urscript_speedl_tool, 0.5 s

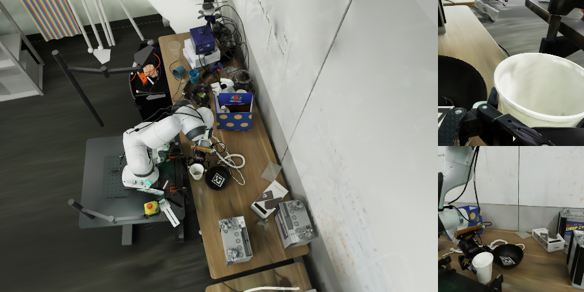R -147 1901 774, -19 35 -92, -98 -5 19, 84. Camera 1980, 0 89 46, 100 0 0

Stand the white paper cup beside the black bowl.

speedl(in_tool([-0.001, 0.000, 0.001, 0.00, 0.00, 0.00]), a=5)
rq_move(0)
